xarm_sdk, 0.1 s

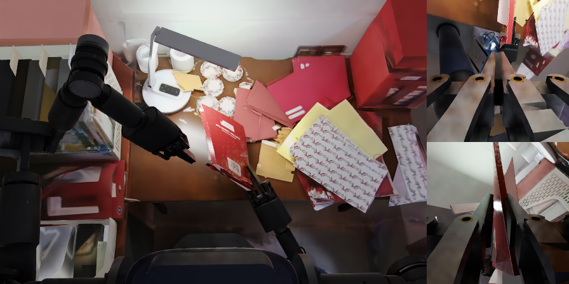R 348 -110 120, 84 48 26, -26 77 -59, 12. L 321 52 352, -12 -48 -87, 33 -85 42, 0. Camera 54 0 1205, 34 -1 -94, -2 -100 0
right.set_servo_cartesian([347.8, -109.7, 119.7, -66.4, 50.1, -41.7])
right.set_gripper_position(135)
left.set_servo_cartesian([321.0, 52.1, 351.8, 154.2, 15.0, 13.9])
left.set_gripper_position(0)

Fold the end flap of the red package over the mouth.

right.set_servo_cartesian([342.4, -110.5, 118.2, -68.4, 48.2, -43.7])
right.set_gripper_position(0)
left.set_servo_cartesian([322.0, 65.4, 350.7, 153.9, 15.0, 13.6])
